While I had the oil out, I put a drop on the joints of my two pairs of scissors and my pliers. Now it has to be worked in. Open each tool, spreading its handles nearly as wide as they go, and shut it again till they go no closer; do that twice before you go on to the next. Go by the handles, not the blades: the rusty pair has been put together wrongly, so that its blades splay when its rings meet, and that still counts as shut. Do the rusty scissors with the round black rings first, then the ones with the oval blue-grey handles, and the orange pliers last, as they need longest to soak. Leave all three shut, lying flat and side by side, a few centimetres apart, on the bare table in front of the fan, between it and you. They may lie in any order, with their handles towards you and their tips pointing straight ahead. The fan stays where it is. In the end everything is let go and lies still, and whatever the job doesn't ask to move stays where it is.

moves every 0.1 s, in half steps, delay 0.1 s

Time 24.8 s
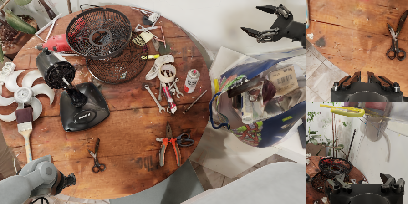C568 R571651389427528563561484578090e655641255 L420753260499600501595500532016e390606218

R362490544494502521500e487468586
R363506539489506522500e480470588
R364522530485508523500e476474589
R368546521477508520500e469480591
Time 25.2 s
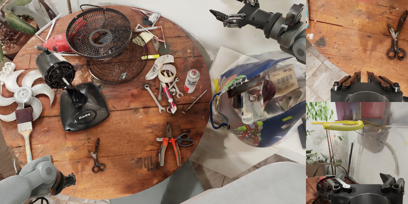C568 R547649398428519567568500573090e651636271 L420753260499600501595500532016e390606218

R375566515472512519500e464488592
R382586505466514515500e459494590
R387610487461514511500e453498586
R398632472458516506500e450504583
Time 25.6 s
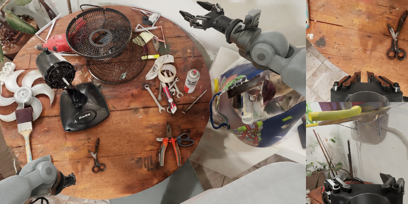C568 R526665402435526571576525560090e644634288 L420753260499600501595500532016e390606218

R404650451454516501500e445510580
R415664429449516495500e442516575
R427670407448514491500e440520570
R440670386450514487500e439524563
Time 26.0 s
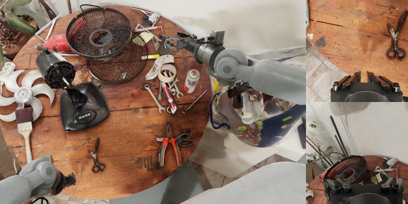C568 R512696391446551567584541536090e633636302 L420753260499600501595500532016e390606218

R454670365447512482500e439528559
R466660346448508478500e438530553
R482644336451506475500e438532546
R495628327452504471500e440534541
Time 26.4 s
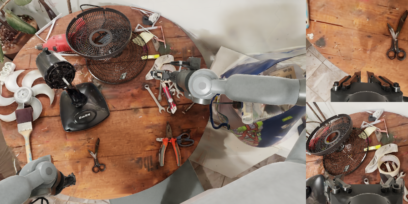C568 R508729363463580547592536512090e622642312 L420753260499600501595500532016e390606218

R505610328455502470500e442534535
R512588333460500473500e448534528
R520568341464498475500e454532522
R529554352466496473500e457530518
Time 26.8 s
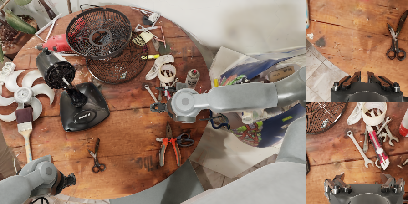C568 R513748330482596521598518501090e612648318 L420753260499600501595500532016e390606218

R527538373472496475500e460526515
R524526390477496481500e465522513
R520518412482496484500e474518509
R519510437487496488500e482514505
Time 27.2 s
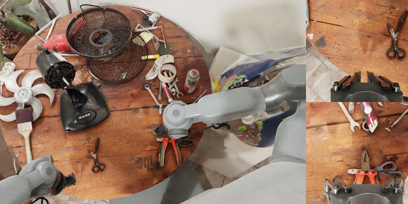C568 R519753308498600504600502501090e606652320 L420753260499600501595500532016e390606218

R509506461492496493500e489508503
R503502484e496504501
R500502494
R501500498
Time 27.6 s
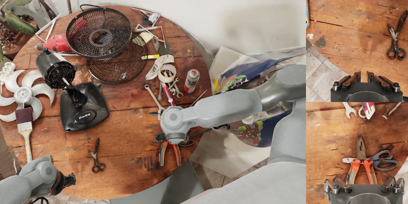C568 R520754304500600500600500502090e604653321 L420753260499600501595500532016e390606218

hold
hold
R500518515500500500493
R501534525500500500493
R502532521500502500495
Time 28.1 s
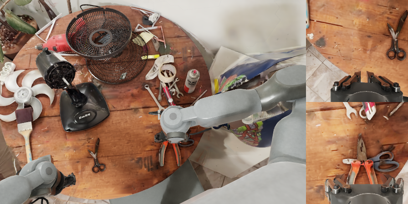C568 R520757306500600500600500503085e604654321 L420753260499600501595500532016e390606218

R501528511
R500528506
R501528502
R502518501
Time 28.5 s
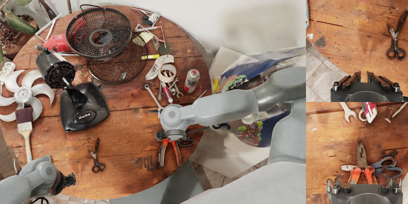C568 R520762308500600500600500502084e604656320 L420753260499600501595500532016e390606218

R500514500
R500514500e500518494
R501516498e500520494
R501514496
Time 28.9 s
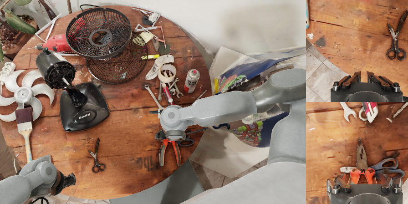C568 R520765308500600500600500502084e603658320 L420753260499600501595500532016e390606218

R500512500
R498512499
R498512499
R499508498
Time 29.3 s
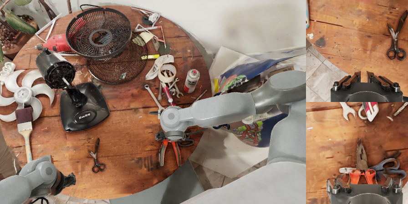C568 R520767308500600500600500502084e603659319 L420753260499600501595500532016e390606218

hold
hold
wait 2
R500498500500500500460
R500494500500500500460
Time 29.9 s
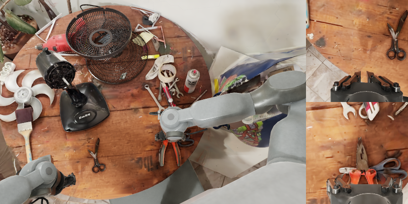C568 R520767308501600500600499502073e603659320 L420753260499600501595500532016e390606218

R498494499500500500460
R500498500500500500460
R500498500500500500460
R500498500500500500460
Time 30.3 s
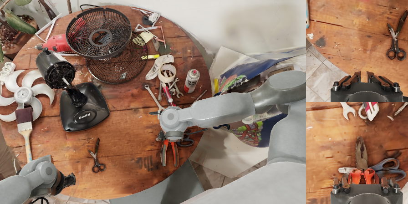C568 R520767308500600500600500502061e603659320 L420753260499600501595500532016e390606218

R500488500
R500480500
R499472502
R499468504
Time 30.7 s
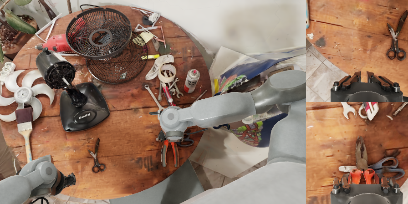C568 R520764308501600500600499502061e603658320 L420753260499600501595500532016e390606218

R499478504
R499490504
R501496504
R501496502
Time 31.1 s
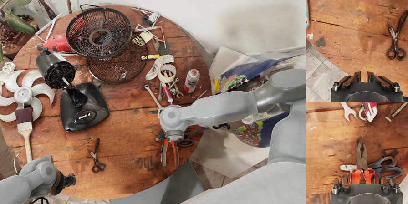C568 R520762308500600500600500502061e603657320 L420753260499600501595500532016e390606218

R499496502
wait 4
R476500489500494500490
R452500479500488500490
R431500471499484502490
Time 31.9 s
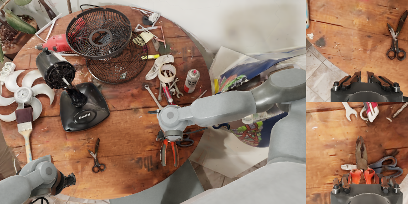C568 R516761306501600500600499505061e599658321 L420753260499600501595500532016e390606218

R428502470500484500490
R428502468500484500490
R424500467500484500490
R426500468500484500490
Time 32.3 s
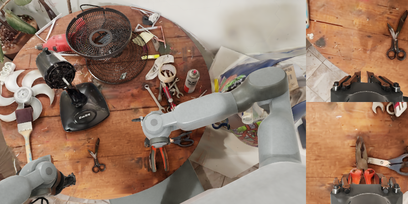C568 R503761301501600500599499516061e586662324 L420753260499600501595500532016e390606218

R426500468499482502490
R452502478499488502490
R454502478500490500490
R443502475501488498490
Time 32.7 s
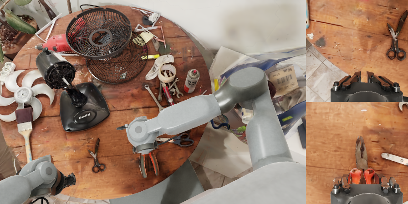C568 R492762296501600500597499524061e573664325 L420753260499600501595500532016e390606218

R427500466500484500490
R451500477499490502490
R452500478500490500490
R443502475500486500490e433496495
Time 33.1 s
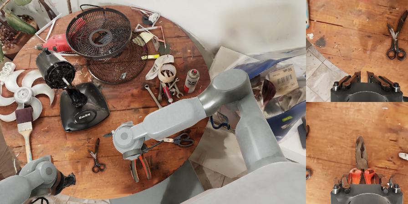C568 R482762292501600500595499531061e561666324 L420753260499600501595500532016e390606218

R434500468499484502490e428498491
R458500481502490501490
R467504486500494500490
R467508486500492500490
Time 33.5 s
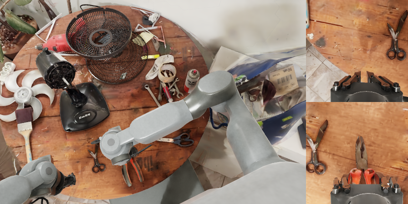C568 R472762287500600500592500539061e552666323 L420753260499600501595500532016e390606218

R467508484500492500490
R481506486
R492512493
R495518496
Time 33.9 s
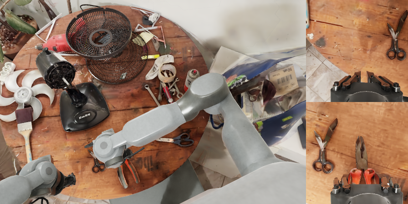C568 R468763286500600500591500542061e547666321 L420753260499600501595500532016e390606218

R497520495
R497514495
R499512496
R499512498e502516492
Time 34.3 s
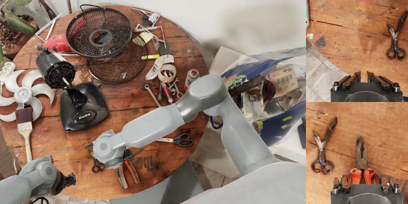C568 R468765286500600500591500542061e547668321 L420753260499600501595500532016e390606218

R499514498e502518492
R499514496
R501514498
R499508498
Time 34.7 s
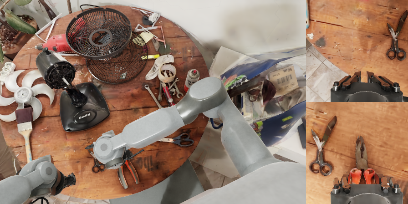C568 R468767285501600500591499542061e547670320 L420753260499600501595500532016e390606218

R499506498
R499506498
R499506498
R499504498
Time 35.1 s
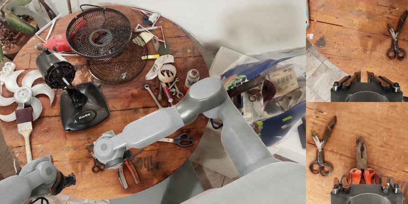C568 R468768286500600500591499542061e547670320 L420753260499600501595500532016e390606218

hold
hold
hold
hold
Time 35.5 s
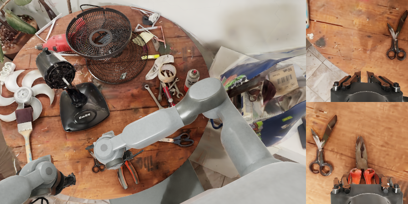C568 R468768285500600500591500542061e547670320 L420753260499600501595500532016e390606218

hold
R500498500500500500514
R500496500500500500514
R500472500500500500512
R502448501
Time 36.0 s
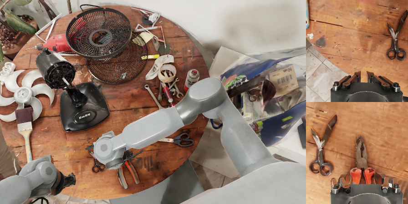C568 R468767284501600500591499542073e548669320 L420753260499600501595500532016e390606218

R517450511502492501500
R537464522502482501500
R560484528500474500500
R572494532500472500500
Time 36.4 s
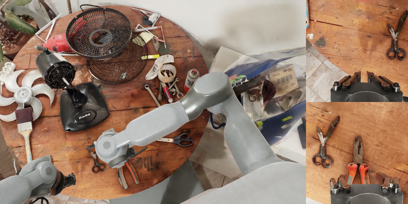C568 R473759286500600500584500554073e552664323 L420753260499600501595500532016e390606218

R557500527502482499500
R555498525502480499500e544460519
R563498525500472500500e553452520
R556498529502480499500
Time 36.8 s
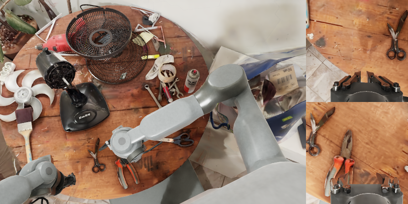C568 R485759290500600500573500569073e562659327 L420753260499600501595500532016e390606218

R556498529502480499500
R563498525500472500500
R556498523500482500500
R558498523500482500500e545452509
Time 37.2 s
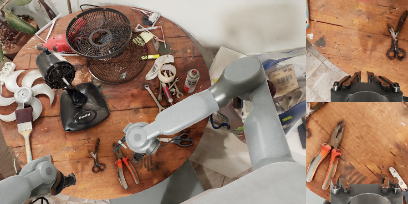C568 R495758295500600500561500579073e572652329 L420753260499600501595500532016e390606218

R565498526500472500500e550442508
R556498529503480497500
R557498525502482499500
R564496523500472500500
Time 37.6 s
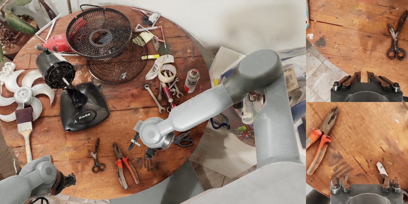C568 R505758298499600501545500589073e581644329 L420753260499600501595500532016e390606218

R556498521501482498500e535444500
R556498523500482500500e525428501
R564494531502470499500
R557496527502480499500
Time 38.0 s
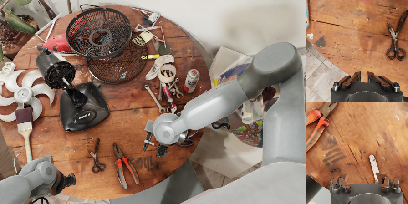C568 R516758301499600500528501596073e587634329 L420753260499600501595500532016e390606218

R557494527502480499500e506422495
R562496523501474498500e507418492
R555494527503478497500
R544496521502484499500
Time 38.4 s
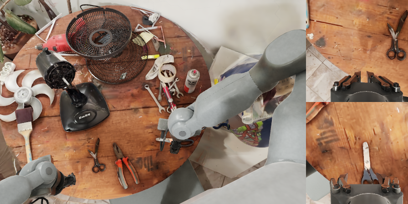C568 R527758306500600501511499599073e590620328 L420753260499600501595500532016e390606218

R542498514500486500500e507454490
R540498512500486500500e494448492
R533496516501486498500
R526496512501490498500
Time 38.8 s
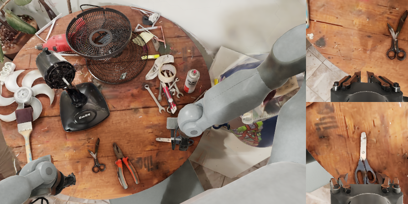C568 R534758308500600500501500600073e590613326 L420753260499600501595500532016e390606218

R518498510502494501500e476462497
R515498505500496500500e461456497
R519498506501494496500
R514498508501494498500
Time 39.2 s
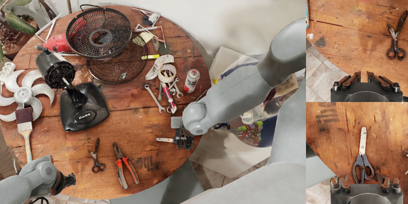C568 R537758309500600500497500600073e586606326 L420753260499600501595500532016e390606218

R512498503500494500500e464466495
R511498505e449458495
R515498506501494498500
R510498503
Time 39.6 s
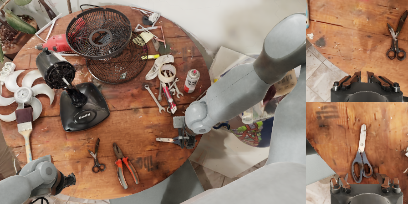C568 R539758310499600500493500600073e581602325 L420753260499600501595500532016e390606218

Re488492498
Re487494500
hold
hold
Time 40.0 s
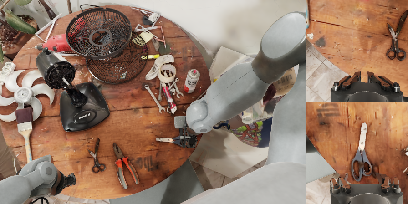C568 R539757310500600500493500600073e579600325 L420753260499600501595500532016e390606218

hold
R494510500500500500460
R492520500500500500460
R489526501502500501464e452512509
